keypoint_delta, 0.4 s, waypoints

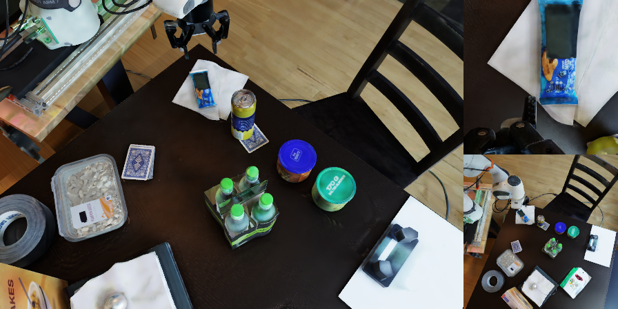R -77 615 594, 0 100 0, 97 0 24, 64. Camera 774, 0 89 46, 100 0 0

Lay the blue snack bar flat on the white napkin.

R495497505499500501499501500
